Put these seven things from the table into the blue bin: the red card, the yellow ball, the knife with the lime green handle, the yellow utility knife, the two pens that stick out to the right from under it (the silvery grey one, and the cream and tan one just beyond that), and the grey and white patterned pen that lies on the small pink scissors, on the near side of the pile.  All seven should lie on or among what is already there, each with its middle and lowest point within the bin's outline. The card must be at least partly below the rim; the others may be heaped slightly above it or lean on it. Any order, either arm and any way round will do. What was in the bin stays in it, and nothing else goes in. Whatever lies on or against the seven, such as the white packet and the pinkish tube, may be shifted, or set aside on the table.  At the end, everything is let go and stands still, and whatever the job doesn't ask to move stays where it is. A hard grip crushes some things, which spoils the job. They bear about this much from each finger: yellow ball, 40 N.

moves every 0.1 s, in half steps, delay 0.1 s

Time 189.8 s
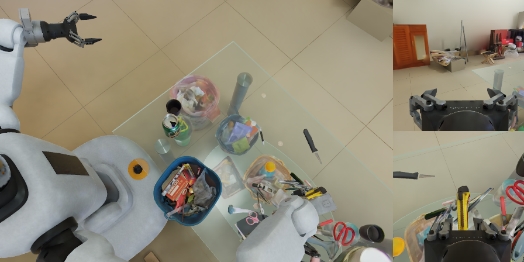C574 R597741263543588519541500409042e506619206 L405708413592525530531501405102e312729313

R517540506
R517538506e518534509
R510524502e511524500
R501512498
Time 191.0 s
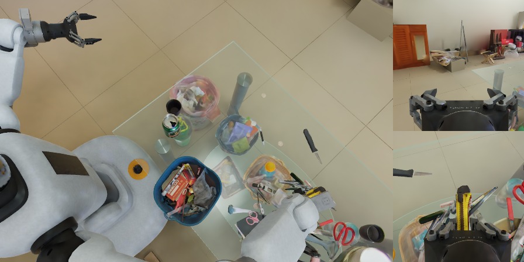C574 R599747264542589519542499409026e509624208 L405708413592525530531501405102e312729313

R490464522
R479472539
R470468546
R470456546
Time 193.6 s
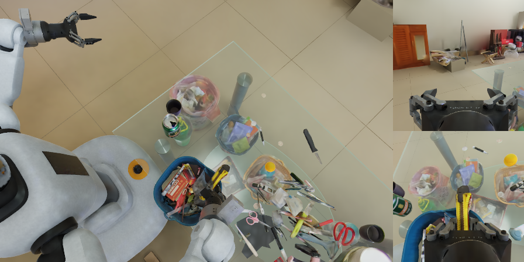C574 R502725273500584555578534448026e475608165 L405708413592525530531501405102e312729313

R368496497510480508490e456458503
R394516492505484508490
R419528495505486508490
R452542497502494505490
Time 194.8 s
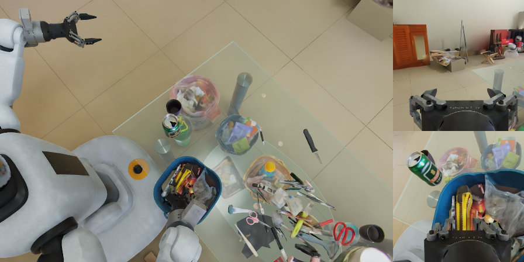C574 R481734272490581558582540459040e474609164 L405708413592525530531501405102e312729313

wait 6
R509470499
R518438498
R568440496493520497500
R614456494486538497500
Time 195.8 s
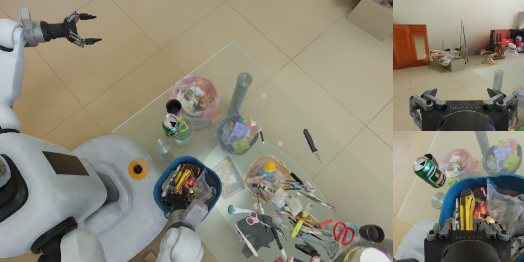C574 R486726272492582557578541453040e471605166 L405708413592525530531501405102e312729313

R633478493486542497500
R640494491486544497500e524468554
R639502489484544498500e535468565
R640504487482542497500
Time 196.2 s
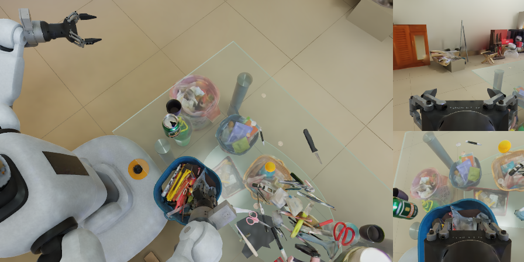C574 R513723270510587548558534426040e473599173 L405708413592525530531501405102e312729313

R638502492485542499500
R640502493485542499500
R640506493484542498500
R640508493484544496500e608724406
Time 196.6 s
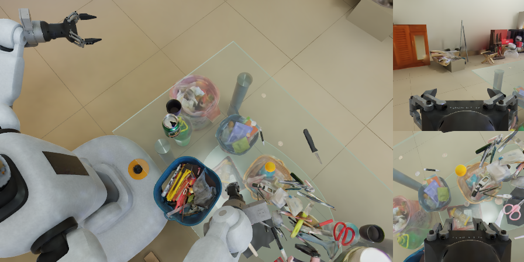C574 R543725266525593528530520407040e486609180 L405708413592525530531501405102e312729313

R638506507491548501500e610758428
R651506504493554502500e596712500
R667514488489562502500e590666551
R681526474484570503500e586632588
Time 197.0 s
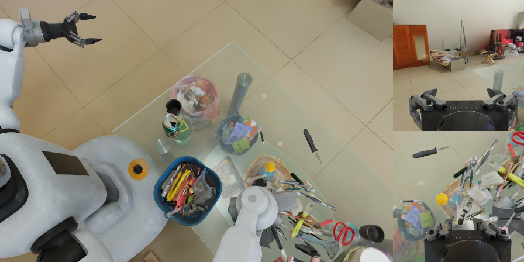C574 R562725269531593518511515402040e501634179 L405708413592525530531501405102e312729313

R683536473483572504495e582606621
R674544482485570507495e575584646
R644550493487560506494
R625548492486552503500
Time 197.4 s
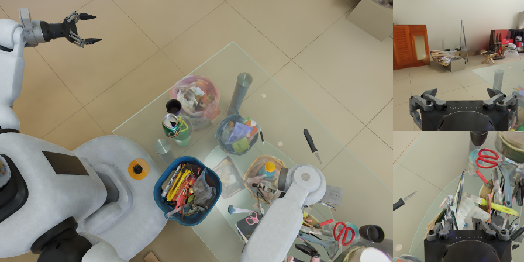C574 R598732265532594489463502407034e513650202 L405708413592525530531501405102e312729313

R590548489491530501500
R557554490498512499500
R529536485e502538522
R508514495e501526509
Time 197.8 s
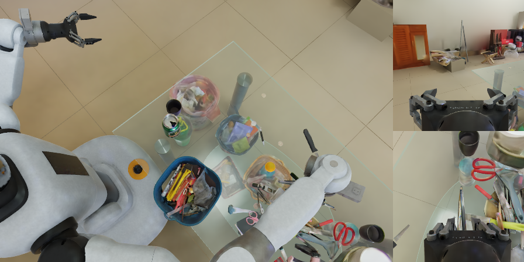C574 R609739262531593483455499411033e517655217 L405708413592525530531501405102e312729313

R496504509
R498500506
R499500504
hold
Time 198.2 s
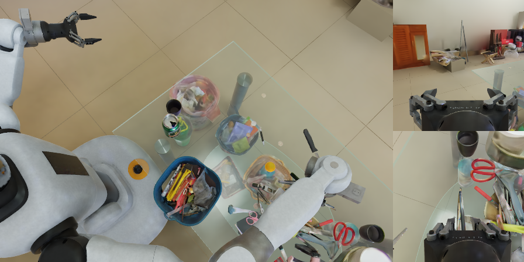C574 R609739263531594484455500411033e517658218 L405708413592525530531501405102e312729313

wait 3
R506522500
R515542499
R515550495
R514544490e498538523
R513540488e497540520
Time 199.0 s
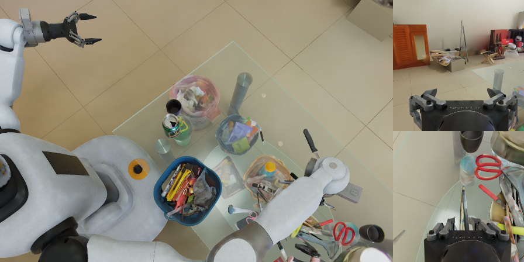C574 R612747262531594484455499411033e516662222 L405708413592525530531501405102e312729313

R508542497
R505524498
R503508499
R501500498500500500468
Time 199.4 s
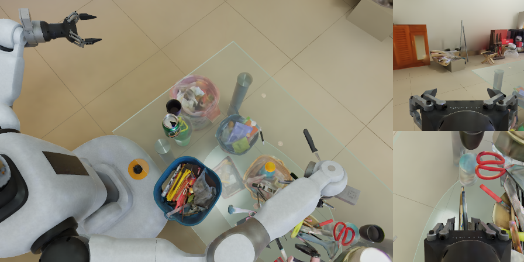C574 R613752262530594484454500411033e516666224 L405708413592525530531501405102e312729313

R500500500500500500468
R500500500500500500479
R500500500500500500484
R500500500500500500484
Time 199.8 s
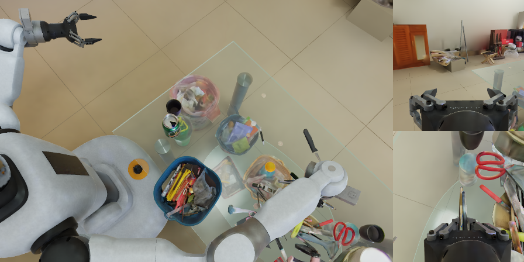C574 R613752262530594484455500411017e516666225 L405708413592525530531501405102e312729313

R500500500500500500485
R513492494
R524482488
R516456485
R503434486
R497428492
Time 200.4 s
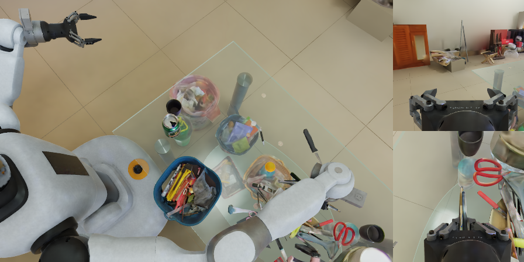C574 R615746259530594483455499411017e516664224 L405708413592525530531501405102e312729313

R497434497e502486473
R497460501e501498487
R499486508
hold
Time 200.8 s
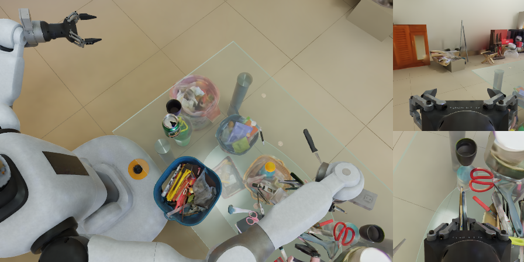C574 R614737259530594484455500411017e517662220 L405708413592525530531501405102e312729313

hold
hold
R470492499501488503490
R441486503503476503490
R407476510506464502490
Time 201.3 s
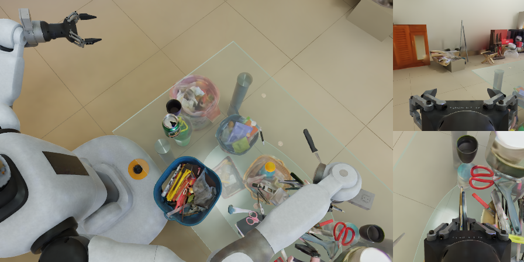C574 R606736258530595489465500406017e515661208 L405708413592525530531501405102e312729313

R383470516507454503490
R371466518507448503490
R369464519507448503490e459464393
R367466518507450505490e458462407
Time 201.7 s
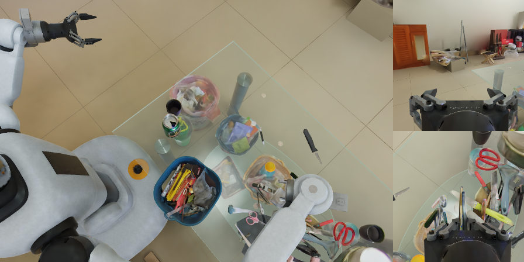C574 R584731261529596503494505400017e509659187 L405708413592525530531501405102e312729313

R370466511505450504490
R372472511506450502490
R369476512507452503490
R368482514507456503490
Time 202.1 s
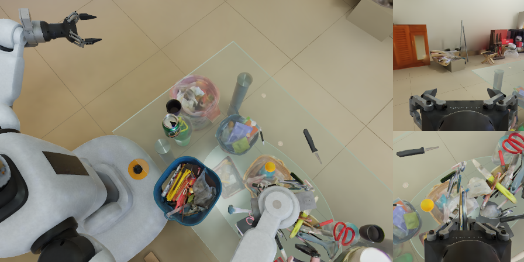C574 R557726263522596515529508405017e501654172 L405708413592525530531501405102e312729313

R370486515504464500490
R421492506503474503490e468400477
R422492507505470504490e452298503
R405490492503464503490e427254513
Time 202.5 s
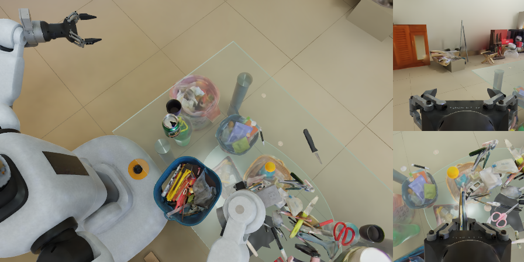C574 R536725271516596524550513414017e495642167 L405708413592525530531501405102e312729313

R370486476505456504490e402252506
R346486455505452504490e380272495
R330484442505450504490e371306485
R318486444504450506490e377354479
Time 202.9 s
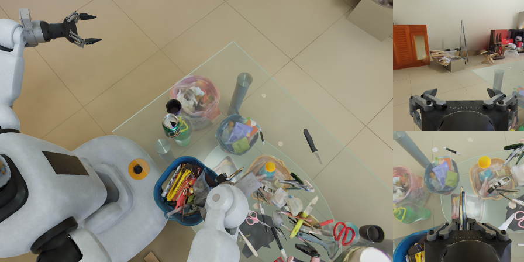C574 R518724273509595530569516430017e489622169 L405708413592525530531501405102e312729313

R331494462504454506490e409414481
R370506487502462505490
R423526501503478503490
R452542503503490503490e512484526
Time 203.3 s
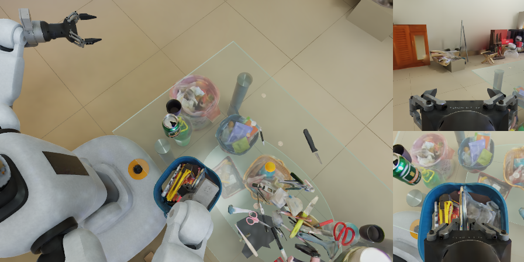C574 R490726269497594535586520452017e479608169 L405708413592525530531501405102e312729313

R474554501e521470546
R486560491
R490538492
R493514497e505492515
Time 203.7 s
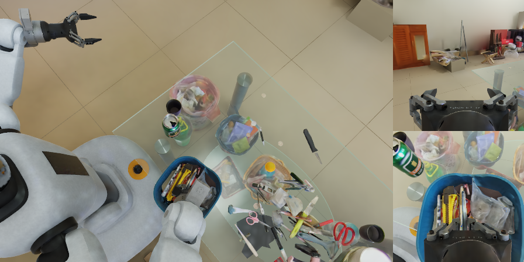C574 R488734269496594534586521453017e481607173 L405708413592525530531501405102e312729313

R497502501500500500514e498488510
R499502497498500499511
R498500499500500500508
hold
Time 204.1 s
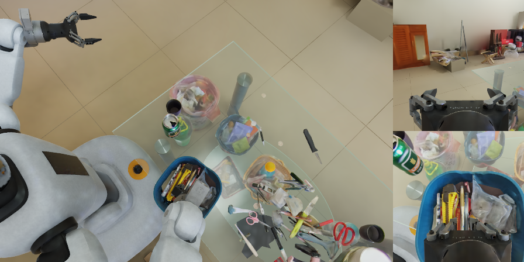C574 R488735269496594534586521453026e482606174 L405708413592525530531501405102e312729313

hold
hold
hold
hold
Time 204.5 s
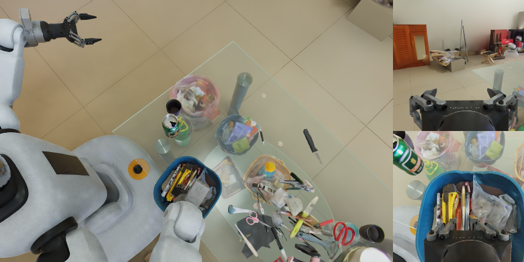C574 R488735269496594534586521453026e480605173 L405708413592525530531501405102e312729313

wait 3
R508466497
R517434494
R572436480498504493500e440438512
R613454466495506490500e456442526
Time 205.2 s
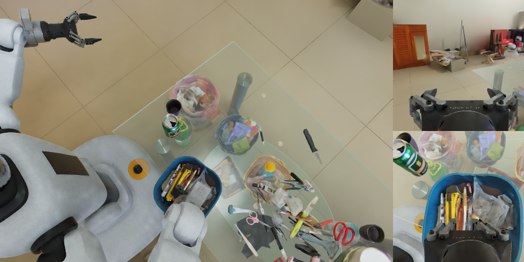C574 R494725266496594533586521453026e476601173 L405708413592525530531501405102e312729313

R639480450493508491500
R643496449494510493500
R643504449494510493500e523490536
R641504449494510493500e524480554
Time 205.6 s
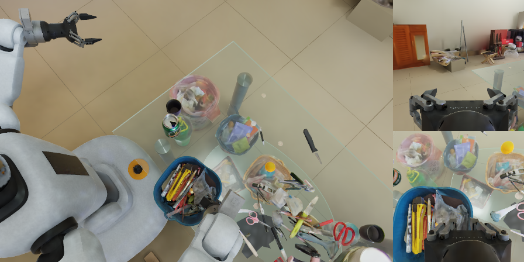C574 R518723259501595531585516449026e475598176 L405708413592525530531501405102e312729313

R642508441492510493500
R642510442492508493500
R639510444494508493500e545506551
R638510445494508493500e548504565
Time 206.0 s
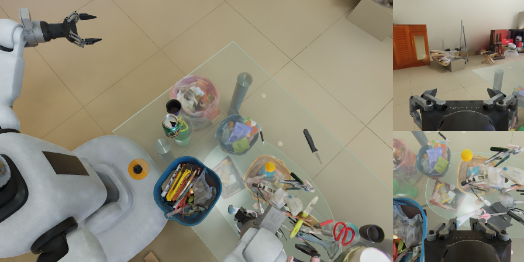C574 R548724247507596527583509444026e483599186 L405708413592525530531501405102e312729313

R640514435490508492500
R639516439490508492500
R638518447492508493500e561538559
R635524448492508493500e563544571
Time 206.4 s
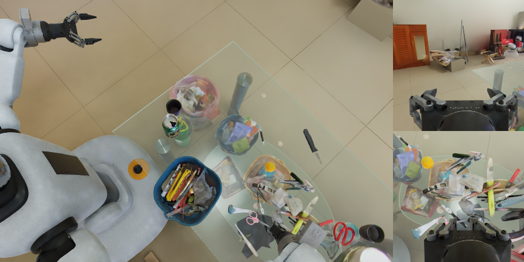C574 R572727238512597522580504441026e492603194 L405708413592525530531501405102e312729313

R600544463493506495500
R564558484
R527540497e527528530
R510516497e509506521
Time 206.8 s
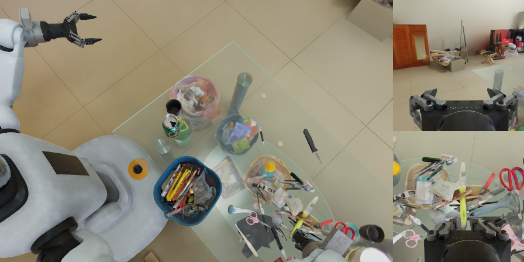C574 R586735233514597520579501438026e501610203 L405708413592525530531501405102e312729313

R504500495
R503500497
hold
hold
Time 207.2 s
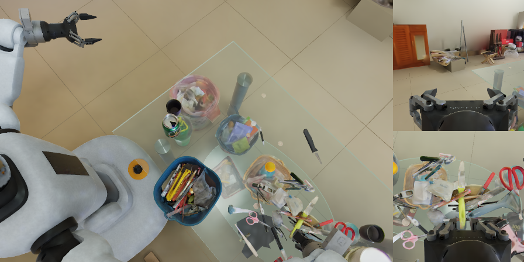C574 R586735233515597519579500439026e502612205 L405708413592525530531501405102e312729313

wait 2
R507520509
R512540519
R510550519
R508546514e520524533
R507542509e517522534
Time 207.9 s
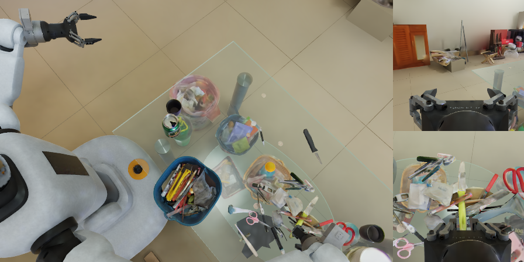C574 R589743237515597520579501438026e505616208 L405708413592525530531501405102e312729313

R506542500
R501528496
R500510500
R502500501499500497481
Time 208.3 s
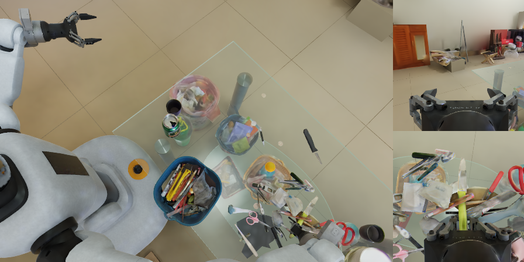C574 R589748237514597519579500439026e508619212 L405708413592525530531501405102e312729313

R500500500499500497481
R497500501500500500488
R499500502502500501491
R500500500500500500491
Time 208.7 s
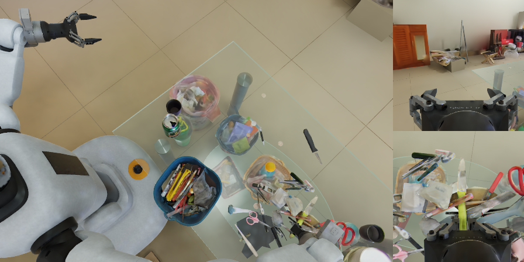C574 R589748237515597519579500439017e507619212 L405708413592525530531501405102e312729313

R501500498500500500491
R495490492
R487478482
R482474463494500504490
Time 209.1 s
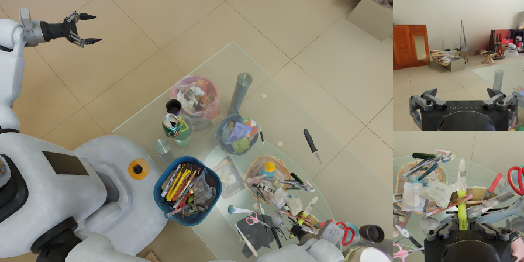C574 R588746236515597519579499439017e506618211 L405708413592525530531501405102e312729313

R477476448491500507490e486474503
R475472437491500507490
R471466429488500508490
R467456430489502507490
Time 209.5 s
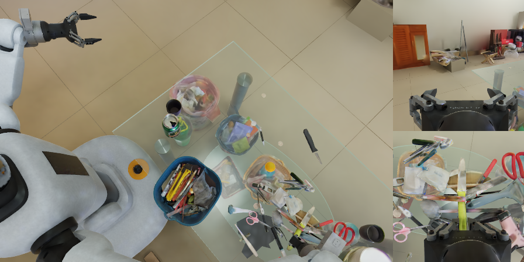C574 R582740222509599511579500439017e502611210 L405708413592525530531501405102e312729313

R465450435492502505490
R462448449e467452502
R462450458e464452505
R478470474
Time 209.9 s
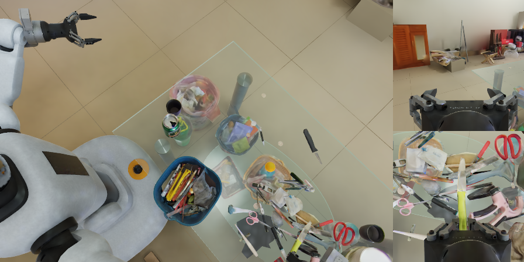C574 R575731212507599508579500438017e498605209 L405708413592525530531501405102e312729313

R491490490
hold
hold
hold
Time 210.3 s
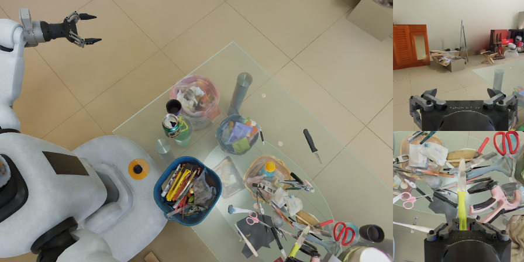C574 R574730212507599508579500438017e495601209 L405708413592525530531501405102e312729313

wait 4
R474496513501498503490
R444490528505498504490
R412484546509496505490
R390482554510496508490
R379482561512496509490
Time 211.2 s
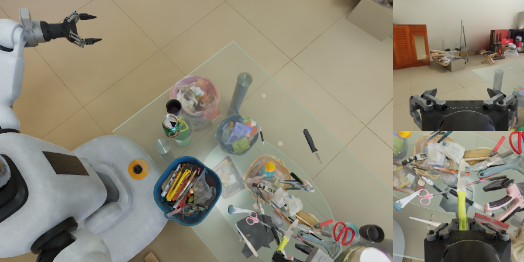C574 R556728221502599514580507441017e487593208 L405708413592525530531501405102e312729313

R377482560512496509490
R377484560512496509490e438454500
R379484561510496508490e439458503
R378490556508496507490
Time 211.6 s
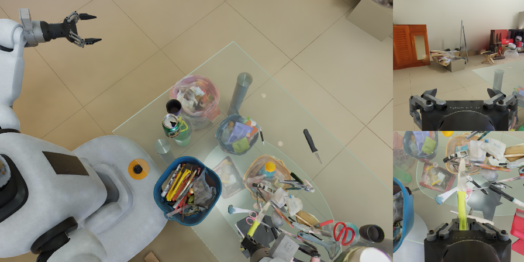C574 R535725232497598520581514443017e476585207 L405708413592525530531501405102e312729313

R379492559510494508490
R379494561510494508490
R381496560508496507490
R379496559508496507490
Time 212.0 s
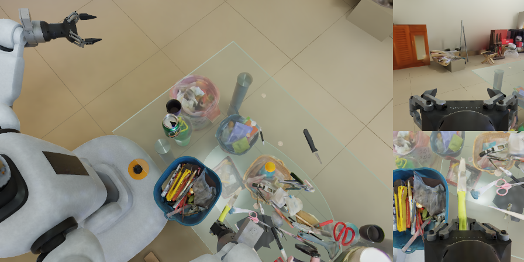C574 R508723245491596527581523446017e464579207 L405708413592525530531501405102e312729313

R379496559508494507490
R382498558508494507490
R386502557509494505490
R414520540507496505490e502504484
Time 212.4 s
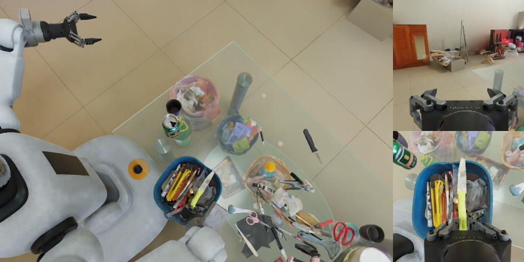C574 R488723255487594532582528450017e459577206 L405708413592525530531501405102e312729313

R439538526505496504490e534516485
R466548515
R481554506
R491534501
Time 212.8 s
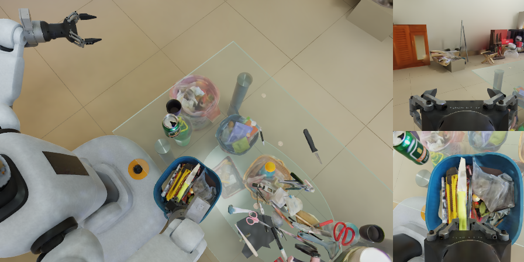C574 R481732259486593533582530451017e464579205 L405708413592525530531501405102e312729313

R492512499
R497502501499500502514
R499502502499500502513
R499502502500500500511
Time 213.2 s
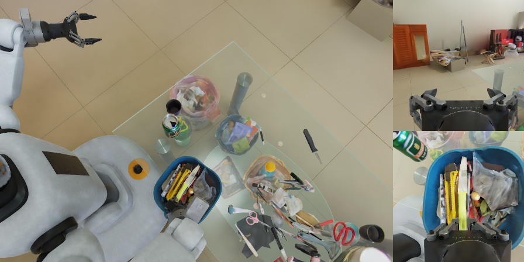C574 R481733258485593533582530451027e467580206 L405708413592525530531501405102e312729313

hold
hold
hold
hold
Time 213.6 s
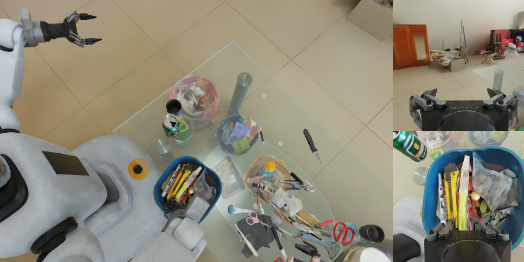C574 R481733259485593533582530451029e466579206 L405708413592525530531501405102e312729313

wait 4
R509468504
R519438507
R574442524497502490500
R616460538496504483500
R635482545496502483500e538510536
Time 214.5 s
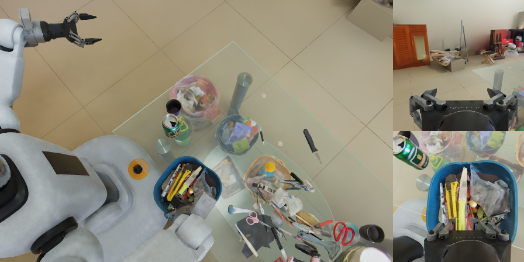C574 R495723264490594531582526449029e464578209 L405708413592525530531501405102e312729313

R637498544495502485500e557520543
R637506545495504485500
R637508545495504485500
R636510543495502485509
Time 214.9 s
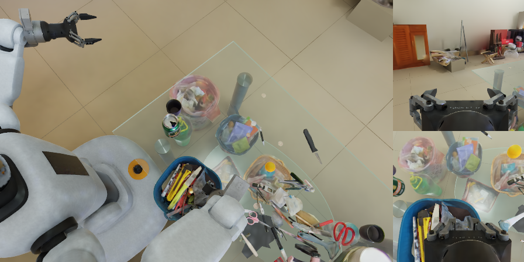C574 R522724273500596529583516447031e474583219 L405708413592525530531501405102e312729313

R638512542495502485509
R638514542492504486516
R638516542492504486512
R633522544493502485518
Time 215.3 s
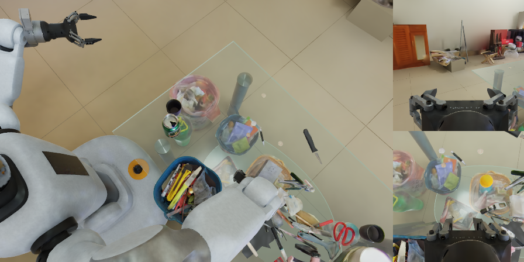C574 R549727281510596524583505444048e485591230 L405708413592525530531501405102e312729313

R627530542496504483513
R590544534497502490508
R555556525
R525536514
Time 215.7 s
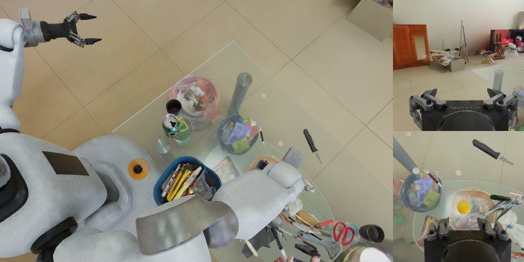C574 R564735287516596522582500443058e492599238 L405708413592525530531501405102e312729313

R509512505
R504498501
R501498503
R502498501
